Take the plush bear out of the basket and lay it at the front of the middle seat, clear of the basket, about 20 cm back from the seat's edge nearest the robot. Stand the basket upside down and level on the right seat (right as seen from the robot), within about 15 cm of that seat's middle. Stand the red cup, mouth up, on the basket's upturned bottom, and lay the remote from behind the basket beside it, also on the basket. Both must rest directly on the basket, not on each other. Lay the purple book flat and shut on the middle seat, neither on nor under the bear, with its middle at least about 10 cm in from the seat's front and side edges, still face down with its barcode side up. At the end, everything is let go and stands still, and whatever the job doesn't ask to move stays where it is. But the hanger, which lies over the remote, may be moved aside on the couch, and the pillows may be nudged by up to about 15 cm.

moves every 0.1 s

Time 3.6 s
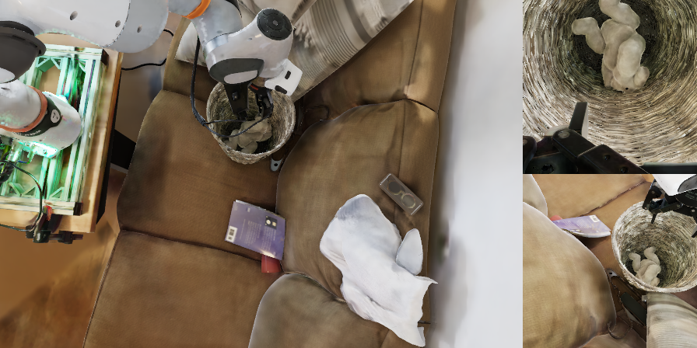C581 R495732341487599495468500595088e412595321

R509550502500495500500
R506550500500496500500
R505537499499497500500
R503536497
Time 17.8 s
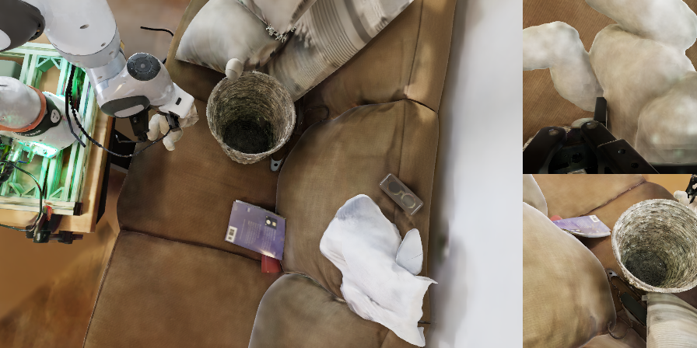C581 R428763339494600500467498595063e411595333

R502546501500502493490
R503538500500502495490
R504542500500502496490
R506544500499502497490
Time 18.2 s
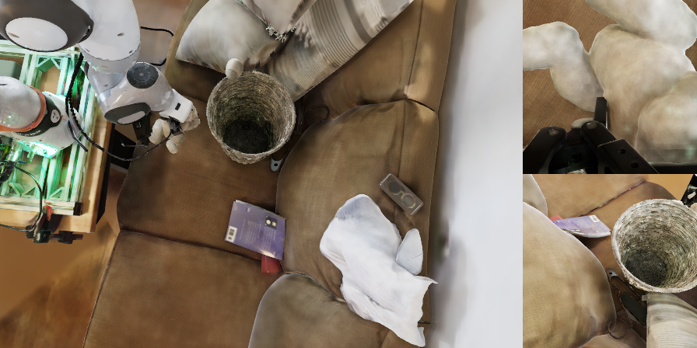C581 R428775339498600500467499594063e420608339

R507547500499502497490
R506539501500502498490
R505537501
R505532501500503498490
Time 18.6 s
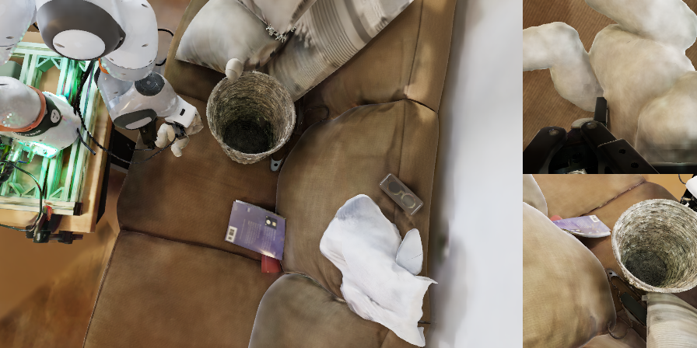C581 R428786338498600500467500594063e426621342

R505529502500503498490
R504525503500503498490
R503521504501502498490
R502517505501502498490
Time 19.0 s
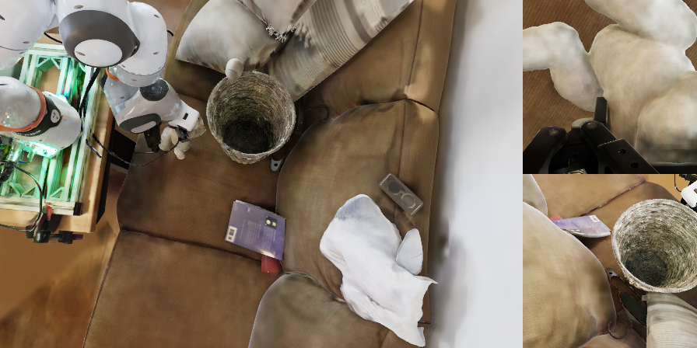C581 R429794338499600499467500594063e428628343

R501514505501503499490
R501511505501503499490
R501508505501503499490
R501508505501503498490
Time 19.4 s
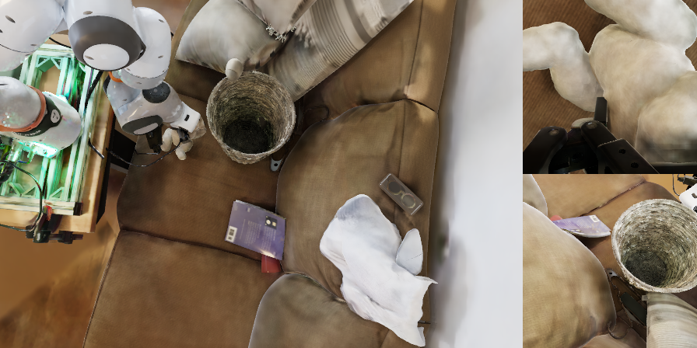C581 R429797338499600499467500594063e429632344

R501508504501503498490
R501506504501503499490
R500504504501503499526
R501501505501503499526
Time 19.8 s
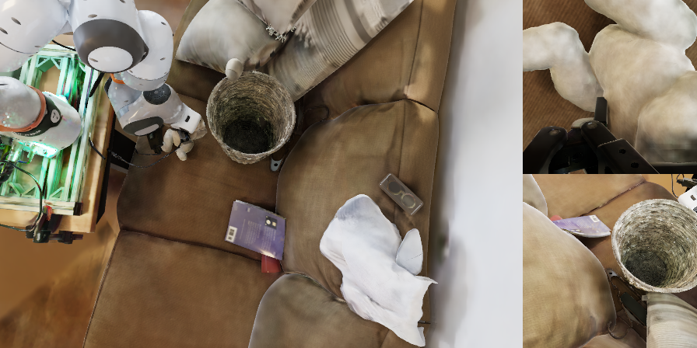C581 R429799338499600499467500594066e430635344

R500500505501503499526
R500499505501503499519
R500499504501503499509
R499499503
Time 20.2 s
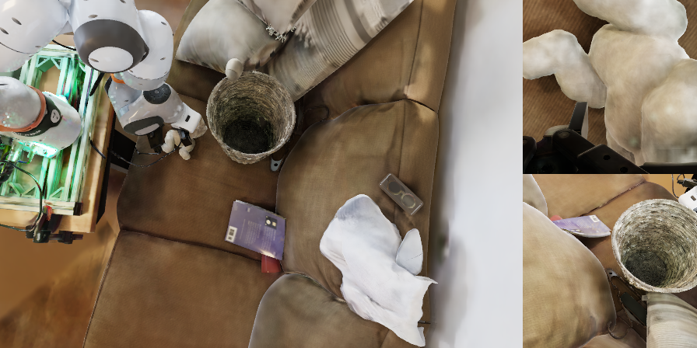C581 R430799339500600500468500595088e430635344

R499499502
hold
hold
hold
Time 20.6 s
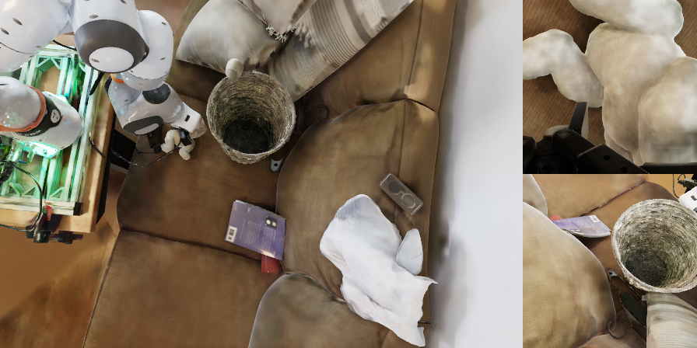C581 R430799339500600500469500595088e430635344

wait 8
R500485499
R500472499
R500450497
R501431495
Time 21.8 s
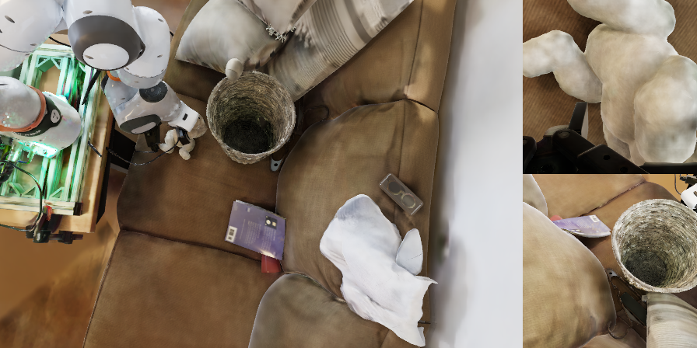C581 R430794339501600501470499595088e428629343

R504422486499499500467
R506419478499499501467
R511423466500498501469
R516428457501498501480
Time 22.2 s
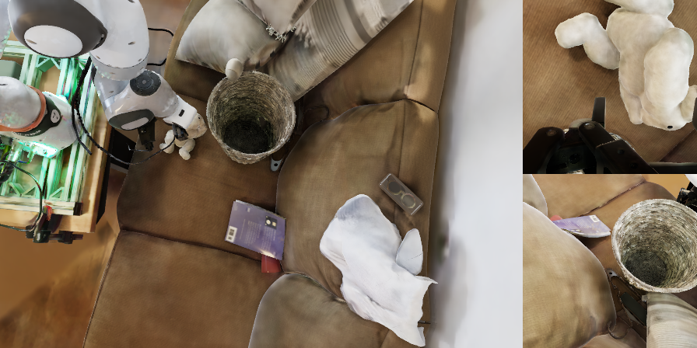C581 R433775334503600501471500596060e421609337

R520433449501498501491
R523436444
R526438445501498499500
R528439448
